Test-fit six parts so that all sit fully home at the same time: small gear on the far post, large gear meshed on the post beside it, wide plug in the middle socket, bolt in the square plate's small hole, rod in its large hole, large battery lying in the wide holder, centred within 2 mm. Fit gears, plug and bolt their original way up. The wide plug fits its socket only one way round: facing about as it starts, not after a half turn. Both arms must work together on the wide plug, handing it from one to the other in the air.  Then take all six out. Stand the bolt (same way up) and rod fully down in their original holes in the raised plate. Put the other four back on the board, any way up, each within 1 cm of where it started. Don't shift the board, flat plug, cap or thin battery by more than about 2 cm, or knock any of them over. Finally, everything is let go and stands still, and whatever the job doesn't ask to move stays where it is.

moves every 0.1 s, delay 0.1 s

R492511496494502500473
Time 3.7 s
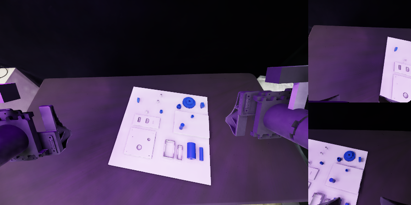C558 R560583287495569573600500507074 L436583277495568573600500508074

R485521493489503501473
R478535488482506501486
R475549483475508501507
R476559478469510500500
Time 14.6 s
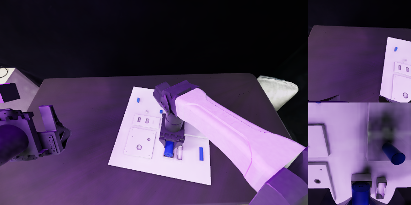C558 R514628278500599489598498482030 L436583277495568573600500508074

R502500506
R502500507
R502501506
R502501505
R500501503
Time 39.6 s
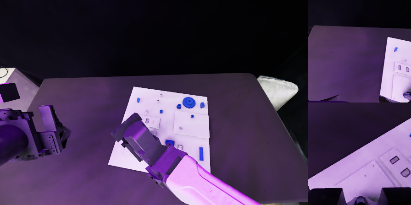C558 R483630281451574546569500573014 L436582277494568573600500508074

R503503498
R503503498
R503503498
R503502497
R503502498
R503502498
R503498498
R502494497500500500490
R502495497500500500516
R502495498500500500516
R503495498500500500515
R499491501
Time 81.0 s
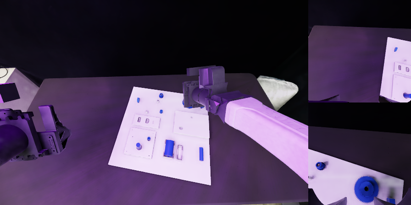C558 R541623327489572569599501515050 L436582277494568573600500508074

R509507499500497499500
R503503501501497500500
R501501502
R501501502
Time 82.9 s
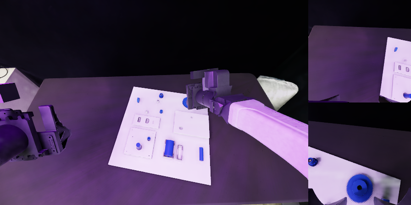C558 R544628328487572568598500519050 L436582277494568573600500508074

R494499518504500500500
R493498520504499500500
R493499519504499500500
R494501515502499500500
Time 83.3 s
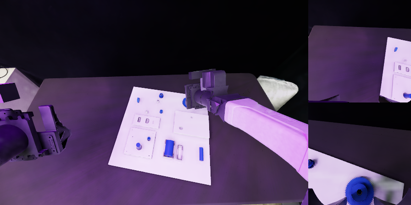C558 R544630330487572568598500519050 L436582277494568573600500508074

R494503512
R494504511
R494503510501500500500
R494500510
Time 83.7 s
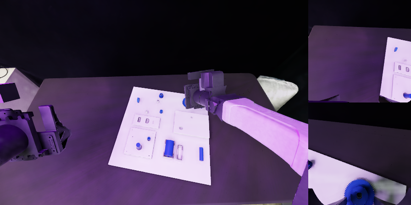C558 R544632331487572568598500519050 L436582277494568573600500508074

R495499509
R495497509
R495496509
R495497509
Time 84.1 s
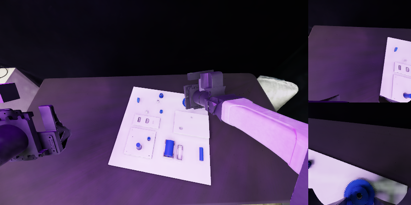C558 R543633331487573568598500519050 L436582277494568573600500508074

R496497507
R498499503
hold
R499502500
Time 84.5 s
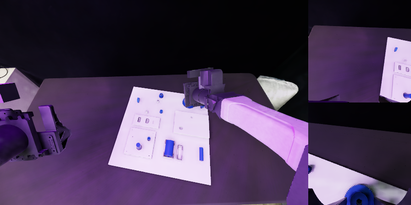C558 R543631334487571569598500519050 L436582277494568573600500508074

hold
hold
hold
hold
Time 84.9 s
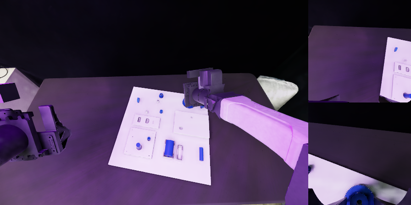C558 R543632334487572569598500519050 L436582277494568573600500508074

R499500499500500500460
R500500499500500500460
R500500499500500500464
R500500499499500500471
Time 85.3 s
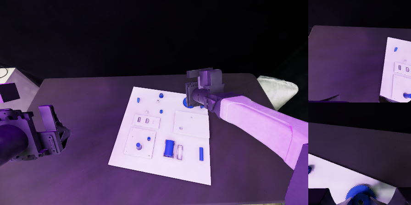C558 R543632334487571569598500519030 L436582277494568573600500508074

R500500499499500500471
R500500499500500500471
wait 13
R500493500501500500490
R500485501503500501490
R499477502505500501490
R498469503506500501490
R493451504510499502490
R487435505514498503490
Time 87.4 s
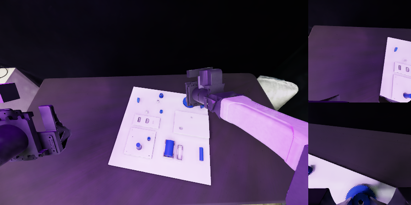C558 R542630334486571570598500519030 L436582277494568573600500508074

R475437503514495503490
R465447502513493503490
R462462501510493503490
R459473502508492503490
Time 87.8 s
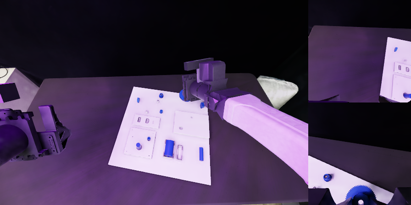C558 R534617334481563575597500525030 L436582277494568573600500508074

R458475505508492503490
R456475508509492504490
R468475511509495504490
R466481512508495504490
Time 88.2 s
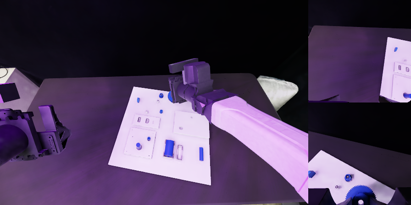C558 R521615332473561574594500534030 L436582277494568573600500508074

R464488511506494503490
R466490512506495503490
R468499510504495502490
R474506508502496502490
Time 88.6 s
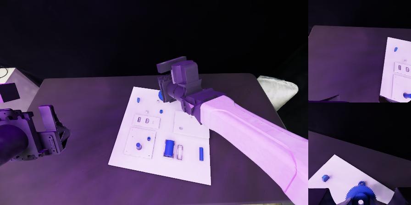C558 R511614332467559574591500541030 L436582277494568573600500508074

R484504510502498502490
R490506510502499501490
R492505511502500501490
R492505511
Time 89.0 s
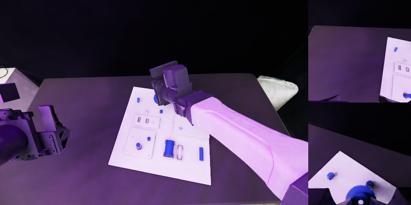C558 R507619331466561571590500543030 L436582277494568573600500508074

R493502511502500502490
R494500511503500502490
R494499511503501502490
R494500511503501502490
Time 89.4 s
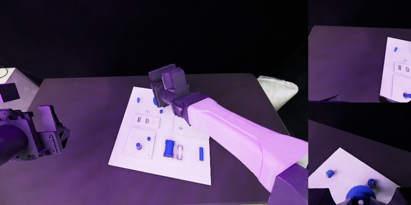C558 R506622331466563570590500544030 L436582277494568573600500508074

R494502511502501501490
R494502510
R495502511502501501490
R495498511503501502490
